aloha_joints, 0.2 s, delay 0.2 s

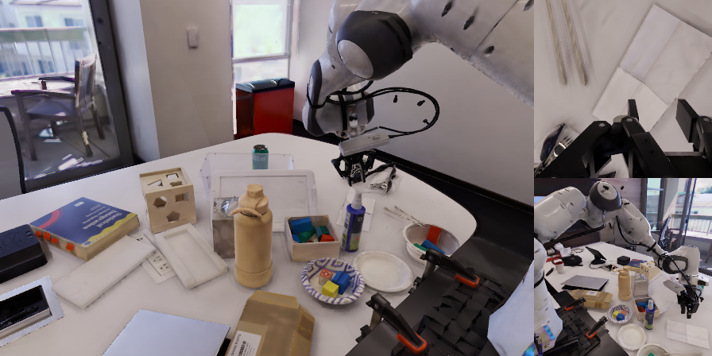R joints 10 63 -43 -95 36 138 -12, 550 -342 128, -17 -19 -97, 54 80 -25, 40. Camera 35 516 639, 65 -60 -47, -67 -75 2
[0.178, 1.101, -0.745, -1.664, 0.633, 2.404, -0.204, 0.46]

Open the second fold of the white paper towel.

[0.006, 1.370, -0.789, -1.158, 0.643, 2.080, 0.374, 0.46]
